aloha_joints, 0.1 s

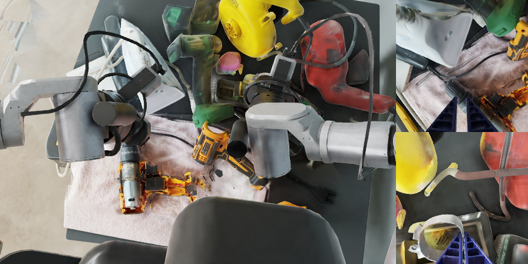R joints -76 -35 98 -96 -26 70 25, 449 -108 69, 64 -11 -76, -17 -99 0, 5. L joints -61 77 -67 -133 62 65 48, 314 175 176, 25 -18 -95, -59 -81 0, 13. Camera 125 27 1145, 18 2 -98, 12 -99 0
[-1.063, 1.350, -1.175, -2.324, 1.091, 1.128, 0.835, 0.12, -1.325, -0.610, 1.711, -1.682, -0.452, 1.227, 0.439, 0.04]

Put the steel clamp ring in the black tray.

[-1.063, 1.350, -1.175, -2.324, 1.091, 1.128, 0.835, 0.12, -1.315, -0.595, 1.716, -1.657, -0.445, 1.215, 0.439, 0.00]
